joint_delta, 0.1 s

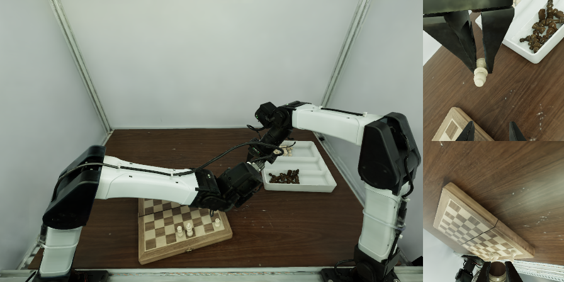R joints 29 110 94 -61 -30 67, 319 -124 139, -7 52 -85, -58 -71 -39, 16. L joints -74 119 91 -18 -40 -2, 250 -84 141, 76 -33 -56, -61 -66 -44, 33. Camera -177 6 656, 78 0 -63, -1 -100 -1

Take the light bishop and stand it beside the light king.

R504508498502491506484 L505499518527489499501
